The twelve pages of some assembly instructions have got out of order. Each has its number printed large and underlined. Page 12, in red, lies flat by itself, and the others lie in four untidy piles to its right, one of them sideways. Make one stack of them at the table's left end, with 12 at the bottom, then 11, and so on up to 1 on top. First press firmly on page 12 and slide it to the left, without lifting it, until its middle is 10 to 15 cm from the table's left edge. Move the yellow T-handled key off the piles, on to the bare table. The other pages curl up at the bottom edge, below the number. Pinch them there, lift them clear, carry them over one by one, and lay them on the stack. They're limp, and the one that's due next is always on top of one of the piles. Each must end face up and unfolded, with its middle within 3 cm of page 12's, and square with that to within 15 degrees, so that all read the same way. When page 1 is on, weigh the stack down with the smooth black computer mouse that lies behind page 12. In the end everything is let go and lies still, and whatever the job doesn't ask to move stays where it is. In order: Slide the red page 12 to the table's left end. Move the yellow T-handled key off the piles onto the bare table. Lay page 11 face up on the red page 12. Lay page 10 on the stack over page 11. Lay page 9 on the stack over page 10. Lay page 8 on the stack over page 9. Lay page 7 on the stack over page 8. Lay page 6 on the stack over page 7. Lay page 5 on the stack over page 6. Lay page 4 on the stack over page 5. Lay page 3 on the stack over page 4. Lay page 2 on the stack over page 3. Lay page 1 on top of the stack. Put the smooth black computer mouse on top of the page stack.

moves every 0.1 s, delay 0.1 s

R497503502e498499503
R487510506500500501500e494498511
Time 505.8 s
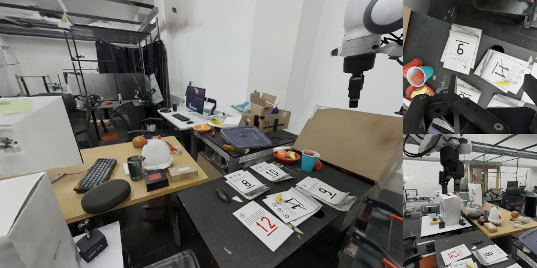C521 R639527400526597504434520427086e664428291

R471523511501501502500e487496524
R452538517501501504500e477495539
R434555519501503505500e467495553
R421571518501504506500e456499566
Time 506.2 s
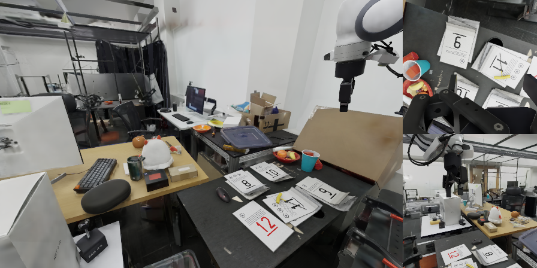C521 R631534403523597505434519427086e660428296

R413584514500505507500e446504574
R408595508499507508500e437513579
R408603501498509508500e431522581
R411610492498511508500e427532579
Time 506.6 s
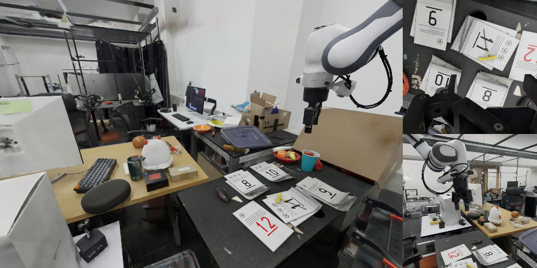C521 R606558405515599506430514430086e647429314

R439580495498509505500e446527556
R445581488498509505500e444534550
R447583482499511506500e444540545
R447591471499512507500e441548543
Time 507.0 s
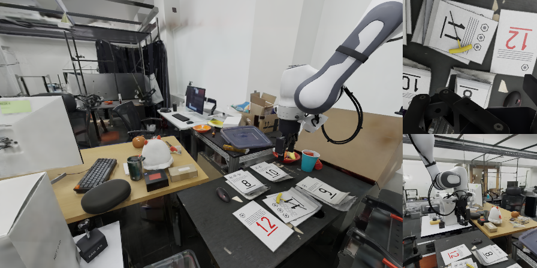C521 R587582400509600503425508434086e631436331

R452596462499513506500e439554539
R460591460498513505500e443556533
R470579465499512503500e451552526
R479561473499510502500e462543518
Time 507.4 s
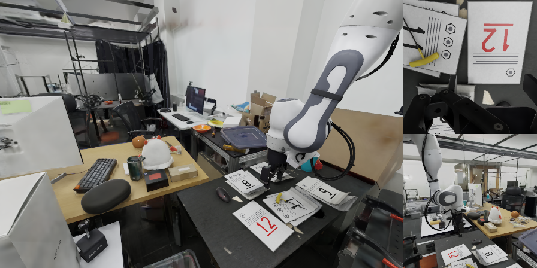C521 R572612387502600500417502444086e614450343

R486540484500508502500e475530511
R491520494500505502500e487517505
R493507500500504501500
R495500502
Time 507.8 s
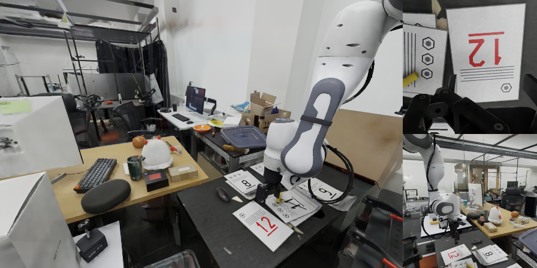C521 R569625381501600499414500449086e605460347

R496498501
R497498499
R498499498
R498499498
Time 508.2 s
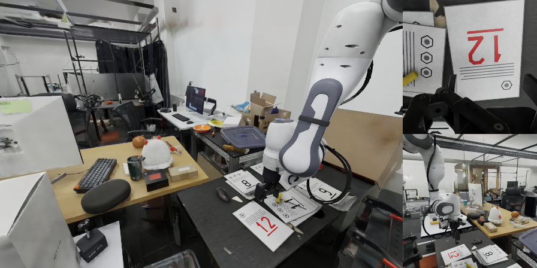C521 R568625382500600500413500451086e605461347

R499499498
hold
hold
hold
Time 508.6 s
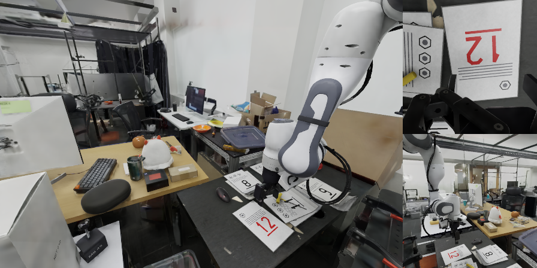C521 R568625382500600500413500451086e604461347

hold
R501502500500499500493
R501504500500499500493
R499514500500499500468
R498524500500499500473
R497533501500499500460
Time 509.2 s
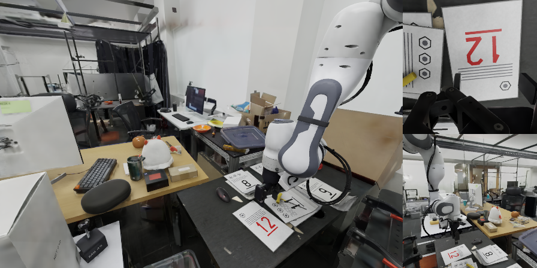C521 R568626382500600499413500451071e604462347

R495538501501499500460
R493541502501500501460
R493541502501500501460
R493540503502500502463
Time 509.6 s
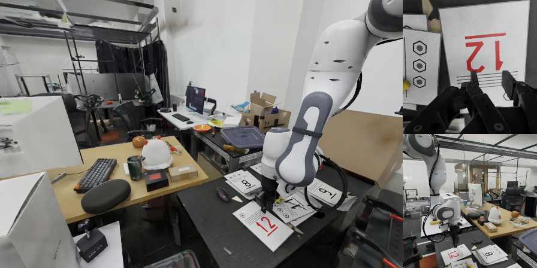C521 R568634381502600498413501451032e600468350

R494537504502500502473
R495530503502500502483
R495526503501500501492
R496522503
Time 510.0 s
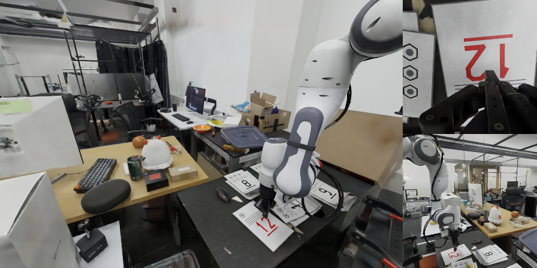C521 R567643381501600499413501450000e597476352

R496516503
R496514502
R497513501
R497513501
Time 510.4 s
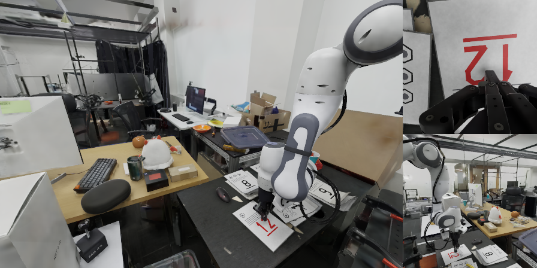C521 R567647381502600499413501450000e596480353

R497514501
R497514501
R497515501
R498512501
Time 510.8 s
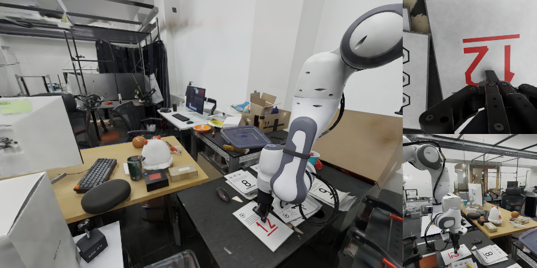C521 R567650381502600499413501450000e596482354

R498509501
R498508500
R498508500
R498508500
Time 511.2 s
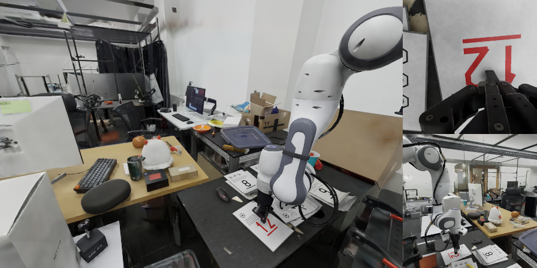C521 R567651382502600499413501450000e595483354

R499508500
R500508499
R500508499
R500508499
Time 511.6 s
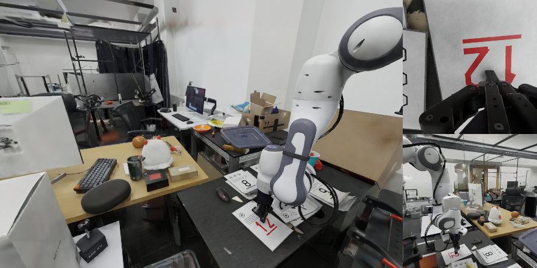C521 R566651382501600500413500450000e595484354

R500508499
R500508499
R500508499
R500508499
R499506499
R498505499
R490505495
R482505491
R475505486
R471505482
R470505480
R471505480
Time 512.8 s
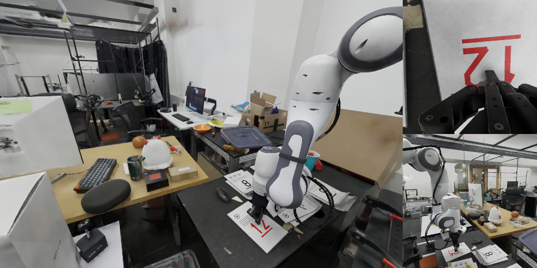C521 R559650379499600501414500449000e592484351

R473505481
R474505482
R474505483
R474505483
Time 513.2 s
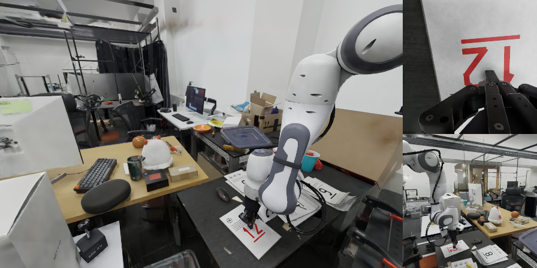C521 R550650374499600500414499449000e588485346

R476505484
R479505486
R483505489
R491505493
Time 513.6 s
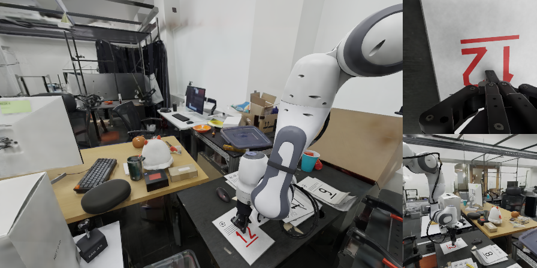C521 R541650369499600500414499449000e585486342

R494505495
R496505496
R495505495
R495505495
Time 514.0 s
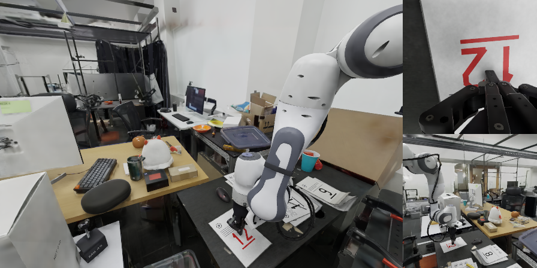C521 R538650368498600500414499449000e584487340

R494505494
R495505494
R497505495
R500505497
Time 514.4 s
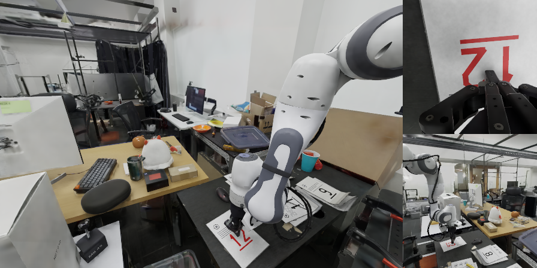C521 R535650366498600500414498449000e583488339

R502505499
R504505500
R504505500
R504505500
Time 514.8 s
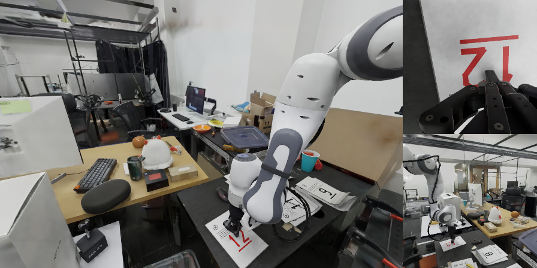C521 R534650366499600500414499450000e583488338

R504505500
R504505500
R504505500
R504505500
R504505500
R504505500
R504505500
R504505500
R502487500500503499540
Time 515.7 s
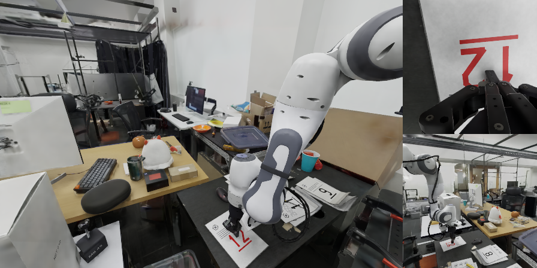C521 R534650366499600500413499450000e582488338

R500468500500505499540
R505450503500511499537
R511434507500517499527
R526433513500521499518
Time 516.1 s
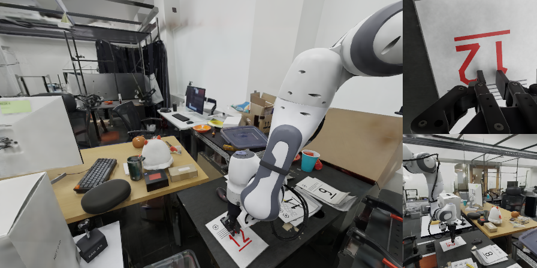C521 R533646367499600500410499456026e583484337

R538438517500523499509
R549454520499521498500
R553469521499519498500
R553478522499517499500
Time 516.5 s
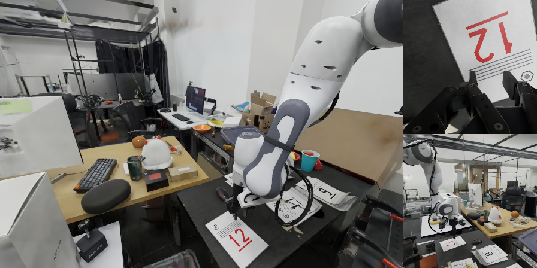C521 R540633373500600501403500477040e588473336

R551484523499517500500
R548485524500516501500
R545485524500516501500
R544485524500516501500
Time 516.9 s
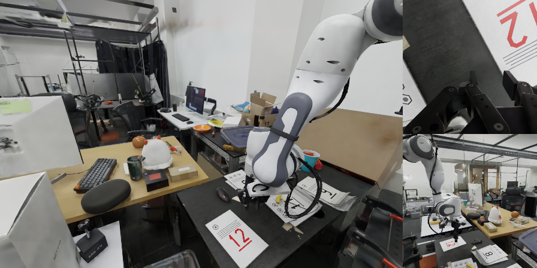C521 R554632381501600499400501494040e593470341

R543485525501516501500
R543485525501515502500
R543485525501515502500
R543485524501515502500
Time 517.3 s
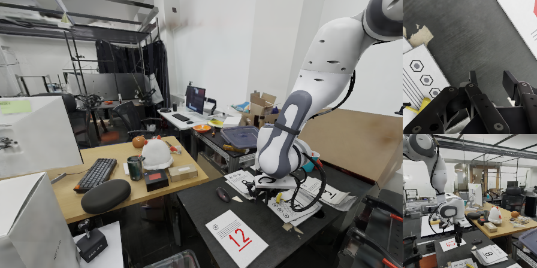C521 R566632390502600499401502510040e598469347

R542485524501515502500
R542485524501515502500
R541485524501515501500
R539486522501514501500
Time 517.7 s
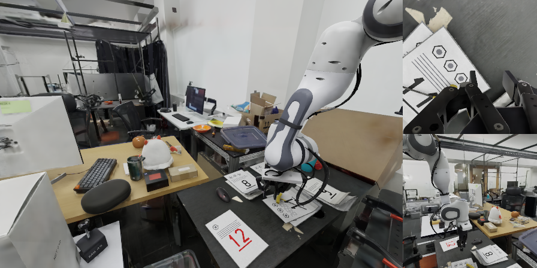C521 R578632399501600499403501526040e603468352

R529486515501511501500
R525486512501509501500
R521486509501508501500
R520486509501508501500
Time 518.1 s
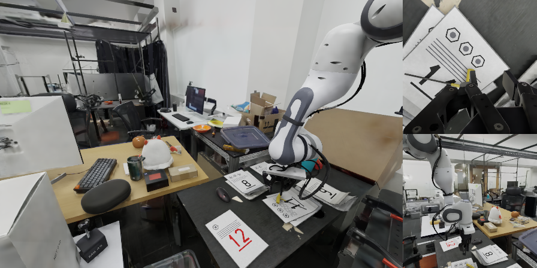C521 R587632405501600499407501536040e607468356

R518486508501507501500
R516487507501506501500
R514487506500505501500
R512487505500504501500
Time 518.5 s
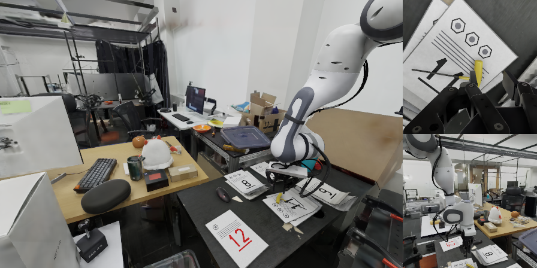C521 R592632408501600500409501542040e609468358

R511487505500504501500
R511487505500504501500
R510487505500504501500
R508487504
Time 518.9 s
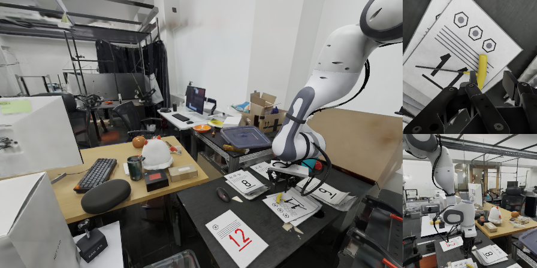C521 R595631409501600500411501546040e611468359

R505487502
R503488501
R502488500
R502488500
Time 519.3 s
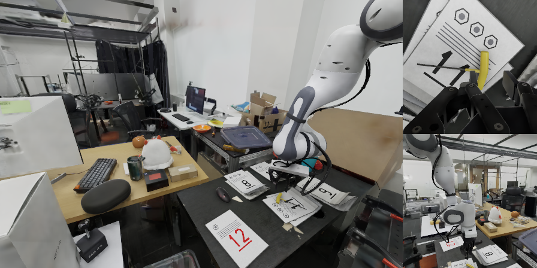C521 R596631410501600500412501547040e611468359

R502488500
R503489499
R503491497
R503494496
R502497496
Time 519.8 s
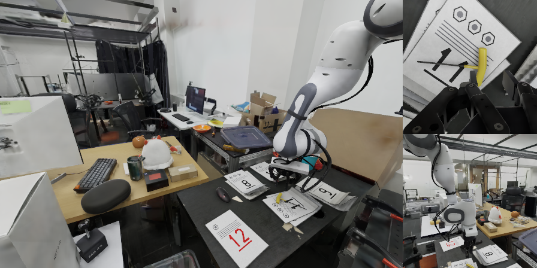C521 R596629411500600500412500548040e612466358

R501500497
R500501498
R499502500
R498502501
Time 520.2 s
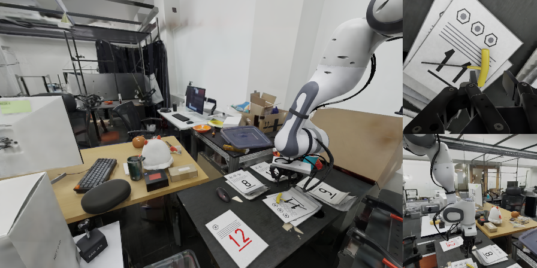C521 R597628410501600499412501548040e613465358

R498502501
R498502501
R499501501
R499501502
R500501502
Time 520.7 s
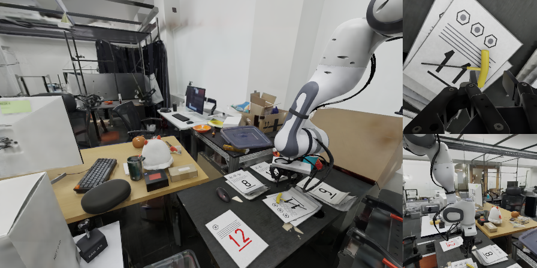C521 R596628410500600499412501548040e613465358

R500501502
R500502502
R500502502
R497517503
R495531505501499500500
R494537505
R495542506
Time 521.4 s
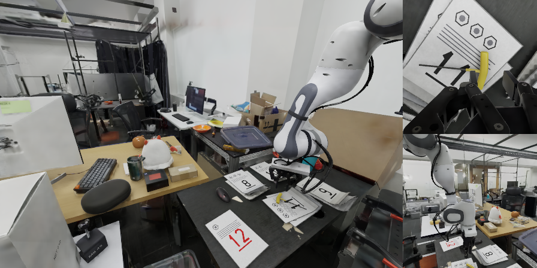C521 R595631410500600499412501547040e612467359

R497540506
R497531506
R498525506
R498520505
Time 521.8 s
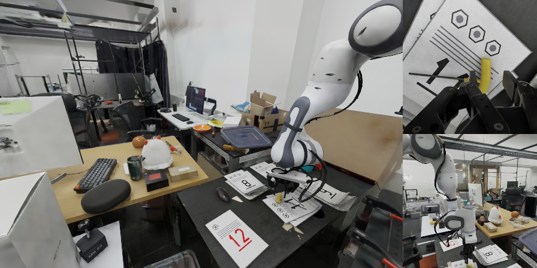C521 R595640410501600499412501547040e611476363

R498517505
R499516504
R499513504
R500513503
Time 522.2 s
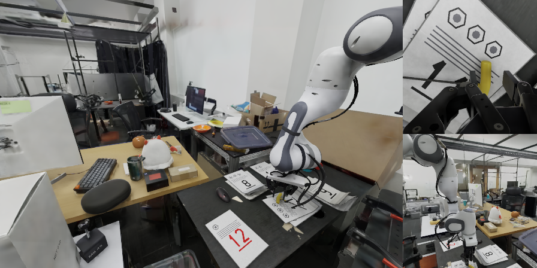C521 R594644410501600499412501547040e610479365

R500513502
R500511501
R500511501
R500510501
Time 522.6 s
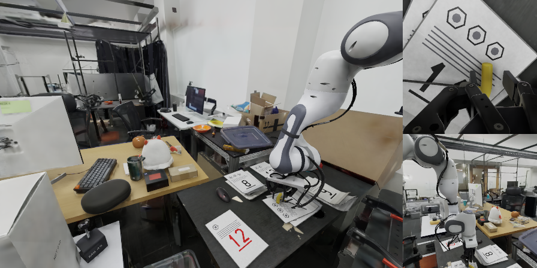C521 R595646410501600499412501547040e610481365

R500510502
R501509502
R501508502
R501507502
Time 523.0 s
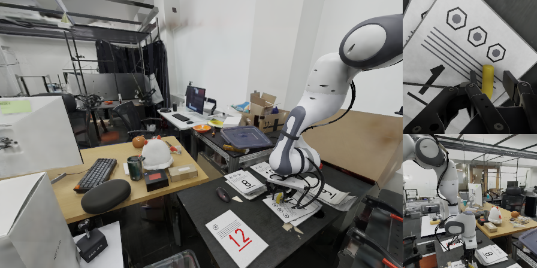C521 R595648410501600499412501547040e610483366

R500506502
R500506502
R500505501500499501461
R500503501500499501461
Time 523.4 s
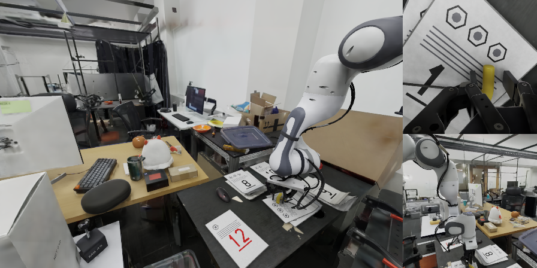C521 R595649410500600500412501547038e610483366

R500502501500500500464
R500501500500500500473
R499501499500500500483
R499501498500500500485
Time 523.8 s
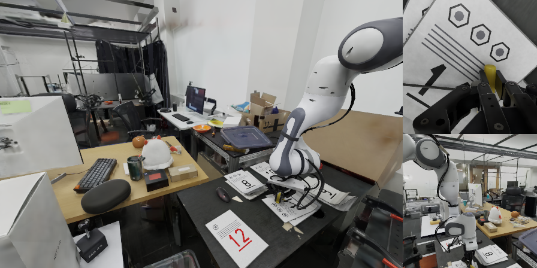C521 R595649411500600500412500547015e611484367

R499501498500500500485
R499501498500500500485
R499501498
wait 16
R500493499
R500484499
R499463497500503500490
R498441496500506500490
R489437487500509500490
R482441478499511499490
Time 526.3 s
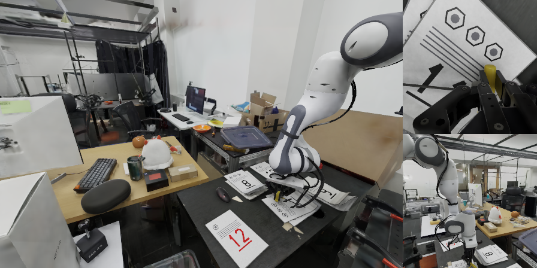C521 R593645411499600501412499548015e610480365

R479452470498511499490
R477466466498511498490
R476476465498511498490
R476482466499511498490
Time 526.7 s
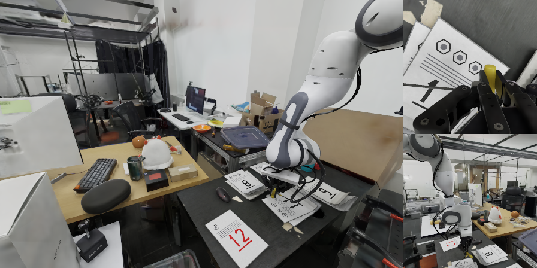C521 R583635403498600501416498554015e606471357

R475484468499510498490
R474484470499510499490
R474484472500511499490
R477495476500510499490
